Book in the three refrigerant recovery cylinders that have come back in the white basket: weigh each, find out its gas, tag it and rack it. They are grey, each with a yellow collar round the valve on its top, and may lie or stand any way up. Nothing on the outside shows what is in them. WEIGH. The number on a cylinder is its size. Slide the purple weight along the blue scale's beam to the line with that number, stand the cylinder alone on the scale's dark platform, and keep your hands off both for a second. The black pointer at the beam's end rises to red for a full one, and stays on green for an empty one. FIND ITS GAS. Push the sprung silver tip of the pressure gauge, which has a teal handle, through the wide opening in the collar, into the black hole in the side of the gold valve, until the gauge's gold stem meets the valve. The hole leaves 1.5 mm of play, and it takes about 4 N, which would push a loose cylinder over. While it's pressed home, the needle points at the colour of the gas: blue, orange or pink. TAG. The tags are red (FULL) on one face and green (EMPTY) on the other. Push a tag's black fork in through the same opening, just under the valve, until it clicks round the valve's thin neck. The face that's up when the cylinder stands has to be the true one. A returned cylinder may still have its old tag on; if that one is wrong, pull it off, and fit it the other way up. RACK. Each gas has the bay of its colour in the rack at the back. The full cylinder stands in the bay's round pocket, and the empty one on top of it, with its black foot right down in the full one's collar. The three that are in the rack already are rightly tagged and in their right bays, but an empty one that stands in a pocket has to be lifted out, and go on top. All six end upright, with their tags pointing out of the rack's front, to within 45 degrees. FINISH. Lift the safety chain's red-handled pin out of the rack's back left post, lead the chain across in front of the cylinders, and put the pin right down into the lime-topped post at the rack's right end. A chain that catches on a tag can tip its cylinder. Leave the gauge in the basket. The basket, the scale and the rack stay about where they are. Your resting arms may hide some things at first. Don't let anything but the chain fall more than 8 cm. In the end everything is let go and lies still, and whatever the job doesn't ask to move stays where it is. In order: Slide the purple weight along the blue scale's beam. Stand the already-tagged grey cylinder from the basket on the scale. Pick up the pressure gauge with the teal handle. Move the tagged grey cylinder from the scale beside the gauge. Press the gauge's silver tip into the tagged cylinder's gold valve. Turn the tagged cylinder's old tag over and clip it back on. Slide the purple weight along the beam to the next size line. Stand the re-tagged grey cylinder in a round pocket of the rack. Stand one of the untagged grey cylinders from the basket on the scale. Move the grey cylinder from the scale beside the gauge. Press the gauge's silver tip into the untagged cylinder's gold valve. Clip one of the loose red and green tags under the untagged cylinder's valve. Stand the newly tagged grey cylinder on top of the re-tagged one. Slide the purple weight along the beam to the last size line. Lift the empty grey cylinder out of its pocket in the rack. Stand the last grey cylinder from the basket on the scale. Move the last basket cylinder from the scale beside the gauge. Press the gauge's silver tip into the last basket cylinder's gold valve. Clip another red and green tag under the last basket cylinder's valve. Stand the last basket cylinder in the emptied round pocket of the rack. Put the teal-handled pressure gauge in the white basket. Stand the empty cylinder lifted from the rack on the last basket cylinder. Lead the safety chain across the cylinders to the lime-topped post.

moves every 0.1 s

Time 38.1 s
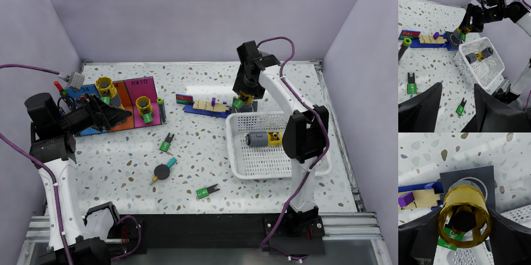C561 R547709411514587547593504464056 L449659357571517569561437453045

R503504496498525495490
R504504495498523495490
R504504495498523495490
R505504494498523495490
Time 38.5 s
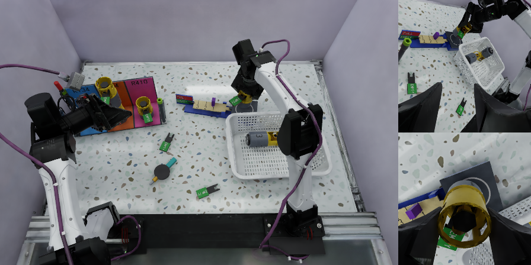C561 R547709412523588543583505445056 L449659357571517569561437453045

R505508493497517494490
R504513492497511494490
R504513491497505493490
R503514492497502493490
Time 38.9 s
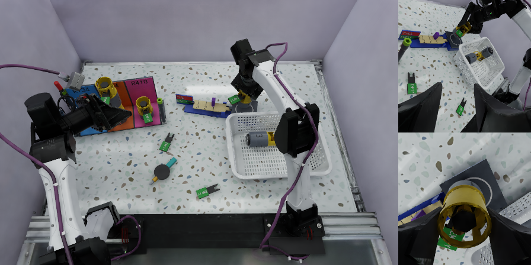C561 R548710412527588540576506436056 L449659357571517569561437453045

R504517492496501493490
R503517493497501493490
R502516495498500494490
R502516496499500494490
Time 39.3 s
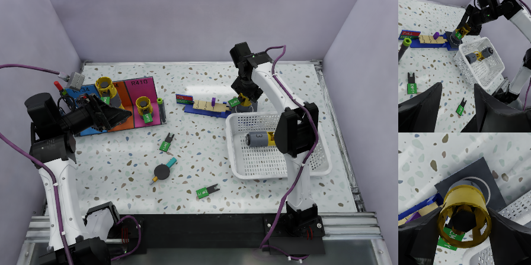C561 R548713411528588538576504435056 L449659357571517569561437453045

R502514497499500494490
R502510497499500494490
R501505498500500494490
R502505497500500494490
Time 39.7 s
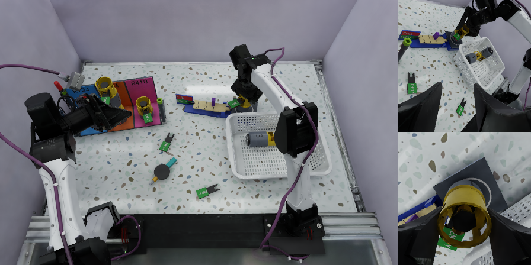C561 R548715411528588538576504435056 L449659357571517569561437453045

R502505496499500494490
R502506495499499494490
R502505495498499494530
R502505495498499495530
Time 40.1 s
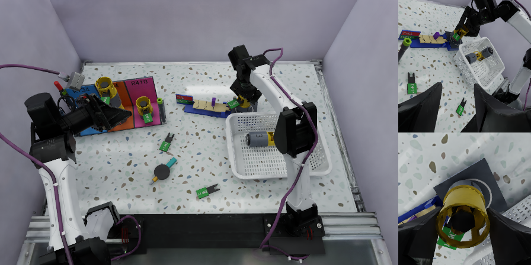C561 R547715411530587539576503435070 L449659357571517569561437453045

R503504495498500496526
R504505495498500497500
R503505495497500498500
R501505495497500499500
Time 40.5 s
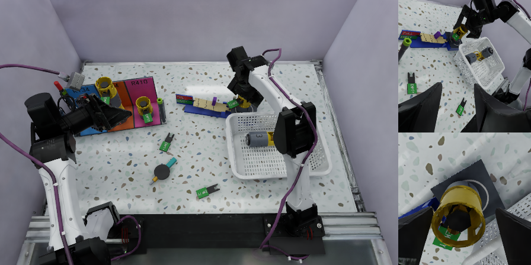C561 R548716411532586539576501435084 L449659357571517569561437453045

R500502497
R500502498
R500502498
hold
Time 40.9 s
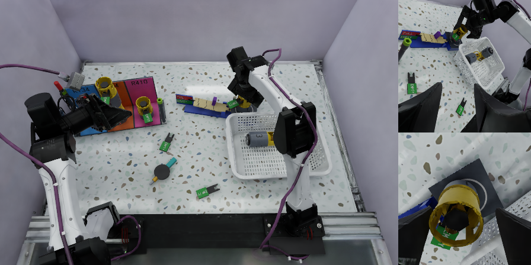C561 R549716410533587538576500435084 L449659357571517569561437453045

hold
hold
R498501501
R498501502
R498501502
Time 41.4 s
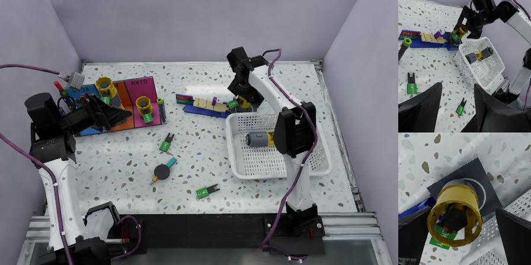C561 R549716410533587537576499435084 L449659357571517569561437453045

R498500502
R498499501
R499498501
hold
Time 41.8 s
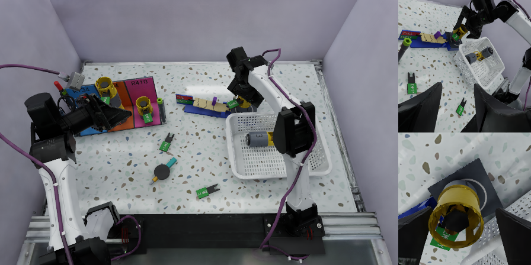C561 R549717410533587537576499435084 L449659357571517569561437453045

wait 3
R496488496
R493477492
R490467489
R489463485
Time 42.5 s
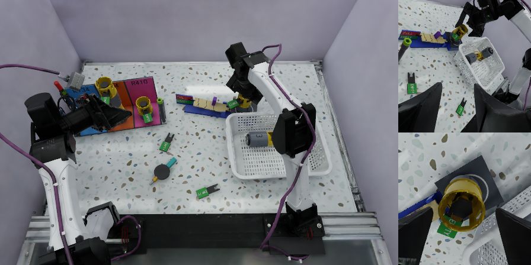C561 R546709410532586539576502435084 L449659357571517569561437453045

R492472485496492500500
R496483485492485499500
R497494485489479498500
R494496485489474498500
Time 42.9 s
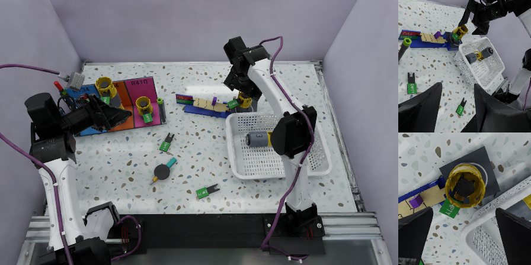C561 R543703406527588539583499444084 L449659357571517569561437453045

R489496485490472498500
R485497484491470499500
R479497480492469499500
R475497478492468500500
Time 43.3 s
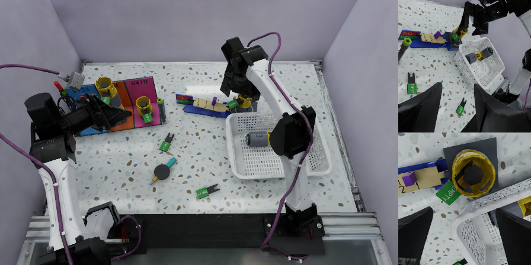C561 R539704403518591536594494467084 L449659357571517569561437453045

R473497474493468500500
R472495473495469501500
R470495472496469501500
R468494473498469502500
